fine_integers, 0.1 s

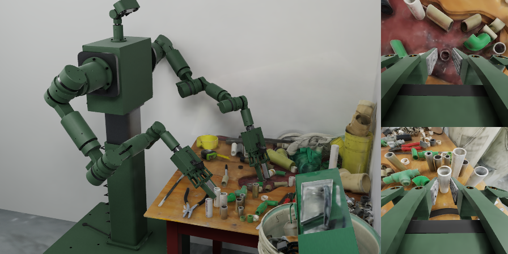R 524 -248 55, 76 -19 -63, -24 -97 0, 24. L 659 56 9, 37 -21 -90, -49 -87 0, 32. Camera 951 -1675 871, -32 88 -34, 94 35 0
52402,-24773,5518,27229,-3407,13044,2412,65879,5616,900,28652,-7443,6395,3236

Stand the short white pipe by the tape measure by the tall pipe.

52398,-24781,5107,27224,-3410,13041,1781,65979,5513,384,28655,-7427,6383,3298
